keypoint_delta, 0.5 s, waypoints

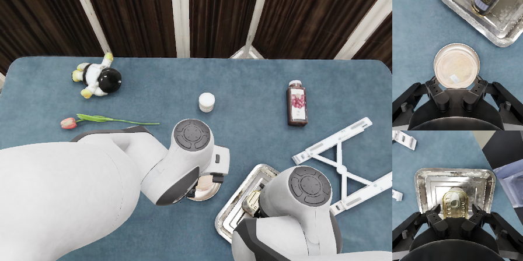R 190 776 86, 0 100 0, -61 0 -79, 85. L -3 798 185, 0 100 0, -10 0 -100, 85. Camera 843, 1 93 38, 100 -1 0

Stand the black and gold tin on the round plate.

R500500499475501469523501533 L500500499503501540495501460
